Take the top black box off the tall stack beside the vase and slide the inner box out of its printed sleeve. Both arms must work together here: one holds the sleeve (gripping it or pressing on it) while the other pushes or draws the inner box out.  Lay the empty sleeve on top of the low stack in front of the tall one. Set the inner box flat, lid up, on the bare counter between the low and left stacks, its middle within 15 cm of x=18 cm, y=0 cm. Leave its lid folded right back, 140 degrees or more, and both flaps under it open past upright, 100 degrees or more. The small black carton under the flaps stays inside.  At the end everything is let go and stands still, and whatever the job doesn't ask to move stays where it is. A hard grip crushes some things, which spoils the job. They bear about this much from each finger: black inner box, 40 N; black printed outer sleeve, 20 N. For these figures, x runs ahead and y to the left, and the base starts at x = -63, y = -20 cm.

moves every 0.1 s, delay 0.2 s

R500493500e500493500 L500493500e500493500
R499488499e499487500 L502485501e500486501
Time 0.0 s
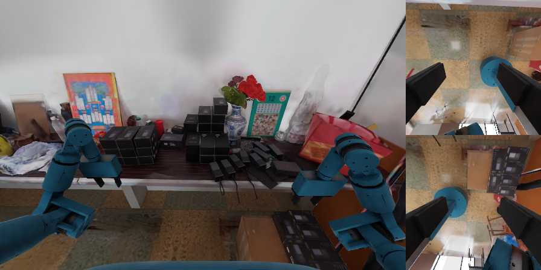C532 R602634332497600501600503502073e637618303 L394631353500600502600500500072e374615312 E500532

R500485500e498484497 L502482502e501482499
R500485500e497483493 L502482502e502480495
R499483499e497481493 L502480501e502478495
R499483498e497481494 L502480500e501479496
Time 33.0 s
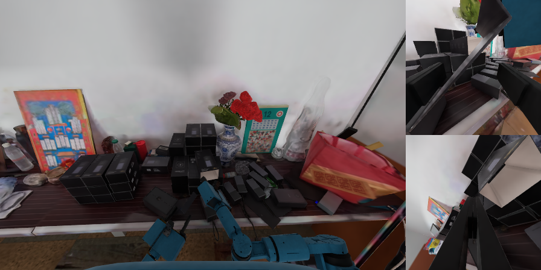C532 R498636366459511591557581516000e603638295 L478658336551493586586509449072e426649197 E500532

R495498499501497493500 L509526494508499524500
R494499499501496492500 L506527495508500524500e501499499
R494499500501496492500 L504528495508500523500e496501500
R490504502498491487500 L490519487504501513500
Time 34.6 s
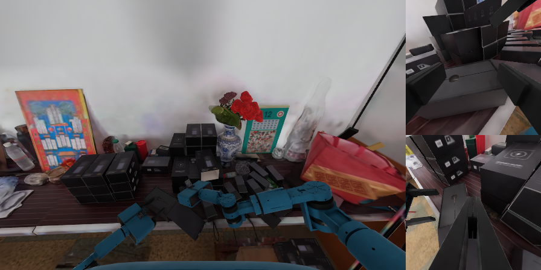C532 R468658365433553551567515573001e594605322 L441667356556523579579515440072e358648233 E500532

R478513501503491492500e473493500 L480494541473498519500
R481513500502493494500e478504495 L488492525475497521500
R484511498500496496500 L492491515478496523500
R487509499500497497500 L498494507480496521500e538478558
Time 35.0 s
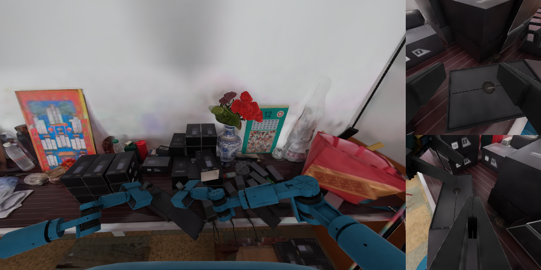C532 R460664366433560544557504582001e585601323 L434667374551557565577504437072e334622279 E500532

R489508500501497497500e487508494 L500492506483496517500e545493544
R492507500501498498500e491515491 L502499500486494512500
R492507498 L501502498489493510500
R494507500 L500506494489492508500e533512513
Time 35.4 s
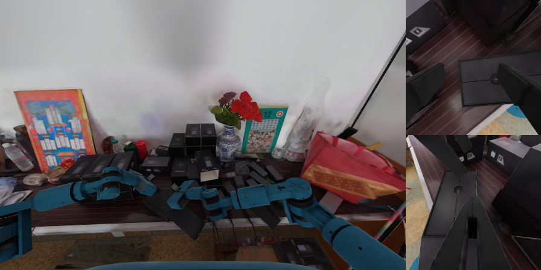C532 R455668366434563541553500585001e578602322 L430667377524587544580508440072e347609306 E500532

R495507500 L499507492490492507500e533520506
R496505500e496513492 L502508492493494504500
R497503499e498514492 L501504495496496502500
R498501498 L500502498498498501500e510511498
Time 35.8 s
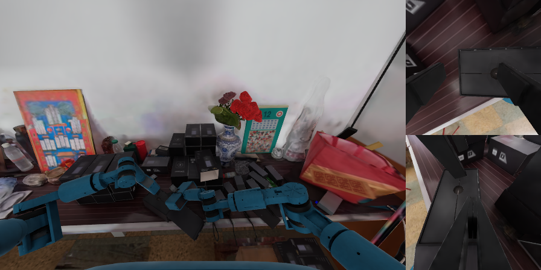C532 R452671367434563541553500585001e575606319 L429669374506595530585511449072e361612313 E500532

Le508511496
L502501499
hold
hold
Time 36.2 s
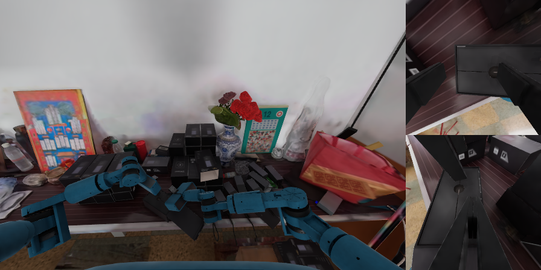C532 R452672366434563541553500585001e575609317 L429670373504596527587511451072e365615313 E500532

R498502499500499500500 L499502500
R497504498500498500500 L499506499500499500500
R496506498501498500500 L499509498e510522488
R495508498e495512491 L499511498500499500500e513528485
R497507498e496513491 L501512497
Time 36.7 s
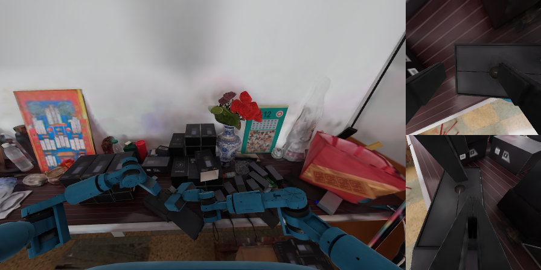C532 R451673366433563540551500586001e574609317 L429671373503596528587511452072e366616312 E500532

R498505498 L500509499
R499504499 L500506500e508513492
R500504500 L500505500e511516490
R500502500 L502504499
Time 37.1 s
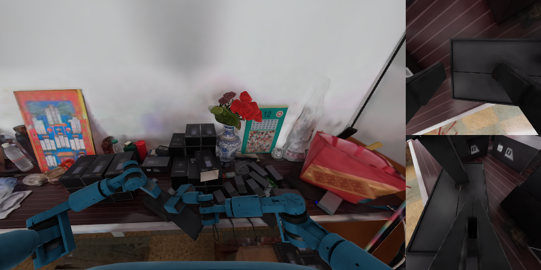C532 R450676365433563540551500586001e573613315 L428675373503596528587511452072e369623308 E500532

hold
hold
hold
R500501500 L500501499
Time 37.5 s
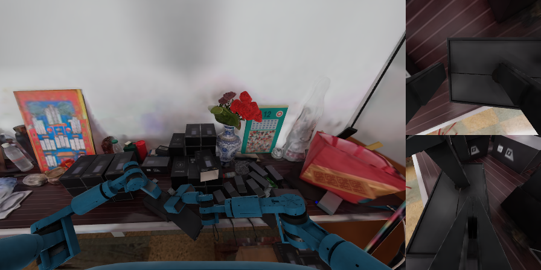C532 R449676366432562540551500586001e572613314 L429677373503596528587511452072e372627306 E500532

L500502500
hold
Le503505497
Le503505497
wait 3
